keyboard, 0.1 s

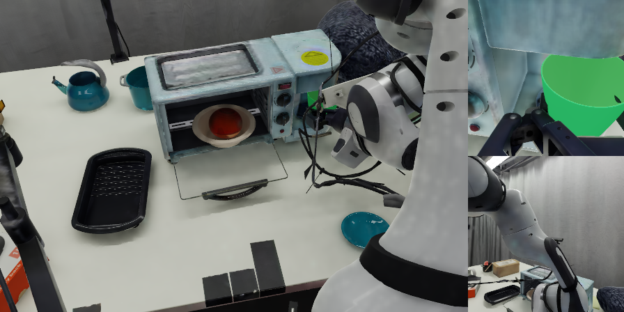R 192 636 835, -32 35 88, 93 -5 36, 68. Camera 722, -3 69 72, 100 4 0

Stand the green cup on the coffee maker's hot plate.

> a1 w5 x40
